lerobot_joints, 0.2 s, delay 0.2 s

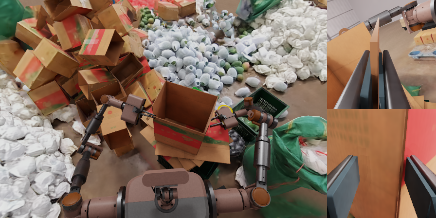R joints 4 68 -77 -44 55 -107 48, 480 -322 872, -26 96 -3, 97 26 0, 36. L joints -146 -82 126 -82 57 -77 -95, 404 39 1116, -44 -90 1, -79 38 -47, 3. Camera -119 12 1940, 56 -3 -83, -6 -100 -1
{"right_j1.pos": 3.5, "right_j2.pos": 67.9, "right_j3.pos": -77.4, "right_j4.pos": -43.6, "right_j5.pos": 55.0, "right_j6.pos": -107.3, "right_j7.pos": 48.1, "right_grip.pos": 46, "left_j1.pos": -145.6, "left_j2.pos": -82.2, "left_j3.pos": 126.4, "left_j4.pos": -82.5, "left_j5.pos": 56.8, "left_j6.pos": -76.8, "left_j7.pos": -95.1, "left_grip.pos": 4}

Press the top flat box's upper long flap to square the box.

{"right_j1.pos": 2.8, "right_j2.pos": 68.3, "right_j3.pos": -77.2, "right_j4.pos": -42.4, "right_j5.pos": 54.8, "right_j6.pos": -108.2, "right_j7.pos": 48.3, "right_grip.pos": 45, "left_j1.pos": -146.0, "left_j2.pos": -82.9, "left_j3.pos": 126.9, "left_j4.pos": -81.4, "left_j5.pos": 57.0, "left_j6.pos": -77.3, "left_j7.pos": -94.7, "left_grip.pos": 0}
